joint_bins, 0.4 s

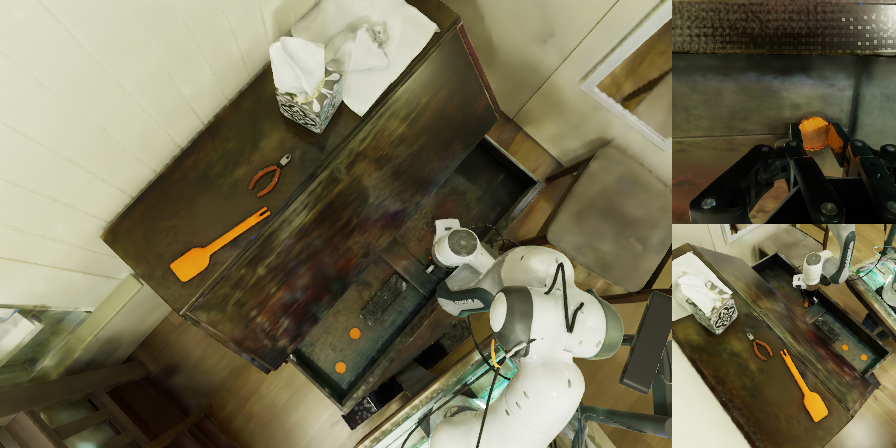R joints -53 42 8 -134 -53 173 -3, 361 -257 33, 0 0 -100, -18 98 0, 30. Camera 408 80 1576, 14 -10 -98, -60 -80 0

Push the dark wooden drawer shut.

99 96 159 108 147 109 107 135
